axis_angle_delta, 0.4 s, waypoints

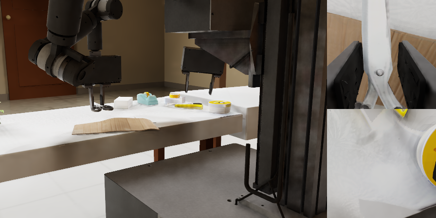R 353 -199 89, 19 2 -98, -49 -87 -11, 86. L 376 213 69, 4 -1 -100, -13 -99 1, 25. Camera -644 644 265, 81 -55 -19, -56 -83 0

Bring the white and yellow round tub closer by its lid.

right position: -0.7 -3.1 -0.6; rotation: 0.09 0.38 -0.92 8.3
left position: -0.9 1.6 -0.5; rotation: 0.05 -0.03 -1.00 5.8; gripper: 1.8
